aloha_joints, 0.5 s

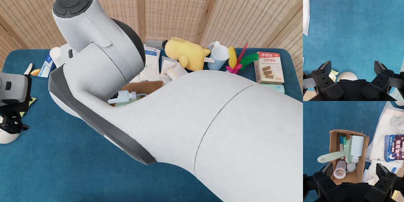R joints 17 4 25 -116 -7 122 -103, 440 119 290, 7 -3 -100, 97 23 6, 85. L joints 7 -31 14 -156 9 125 51, 335 379 256, 0 0 -100, -99 -13 0, 85. Camera 151 -7 872, 36 0 -93, 3 -100 1
[0.119, -0.544, 0.249, -2.718, 0.161, 2.177, 0.891, 1.00, 0.298, 0.074, 0.433, -2.027, -0.117, 2.127, -1.802, 1.00]

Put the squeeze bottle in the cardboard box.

done
